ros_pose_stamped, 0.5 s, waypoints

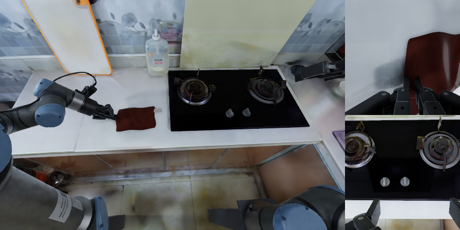R 379 -449 374, 48 0 -88, 0 -100 0, 88. L 482 248 19, 3 -62 -79, 3 -79 62, 9. Camera 69 -3 701, 52 -6 -85, -6 -100 3
right_pose: {position: {x: 0.3794, y: -0.4494, z: 0.3740}, orientation: {x: -0.968, y: -0.001, z: -0.250, w: 0.001}}
right_gripper: {position: 0.0876}
left_pose: {position: {x: 0.4822, y: 0.2476, z: 0.0194}, orientation: {x: 0.945, y: 0.019, z: 0.010, w: 0.326}}
left_gripper: {position: 0.0090}

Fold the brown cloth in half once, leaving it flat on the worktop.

left_pose: {position: {x: 0.4824, y: 0.2273, z: 0.0738}, orientation: {x: 0.990, y: 0.021, z: 0.005, w: 0.139}}
left_gripper: {position: 0.0001}
